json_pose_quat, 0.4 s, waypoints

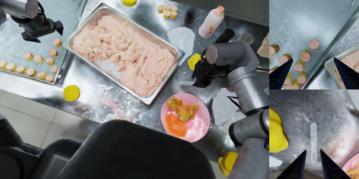R 482 -195 26, 0 0 -100, -95 -32 0, 36. L 451 523 109, 20 17 -97, 65 -76 0, 103. Camera 133 -2 807, 27 9 -96, 31 -95 0
{"right": {"position": [0.482, -0.195, 0.026], "rotation": [0.002, -0.813, 0.582, 0.000], "gripper": 0.036}, "left": {"position": [0.451, 0.523, 0.109], "rotation": [0.044, -0.931, -0.342, -0.122], "gripper": 0.103}}

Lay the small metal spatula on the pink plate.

{"right": {"position": [0.480, -0.196, 0.011], "rotation": [0.002, -0.812, 0.583, 0.002]}}
